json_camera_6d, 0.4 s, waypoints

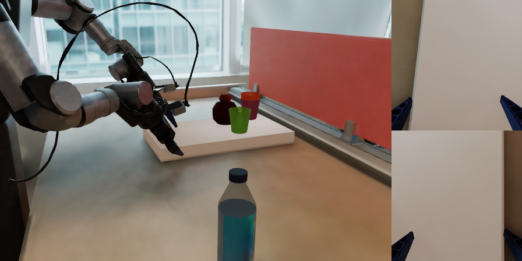R -69 43 1256, 47 46 75, 45 61 -65, 103. L -95 -16 1432, 60 78 18, 40 -10 -91, 103. Camera 467, -1 -95 -31
{"right": {"position": [-0.069, 0.043, 1.256], "rotation": [0.760, -0.644, -0.087, 0.447, 0.615, -0.650], "gripper": 0.103}, "left": {"position": [-0.095, -0.016, 1.432], "rotation": [0.693, -0.618, 0.372, 0.398, -0.102, -0.912], "gripper": 0.103}}

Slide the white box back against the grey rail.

{"right": {"position": [-0.064, 0.033, 1.267], "rotation": [0.757, -0.648, -0.080, 0.470, 0.626, -0.622], "gripper": 0.103}, "left": {"position": [-0.076, -0.018, 1.422], "rotation": [0.676, -0.629, 0.383, 0.392, -0.132, -0.910], "gripper": 0.103}}
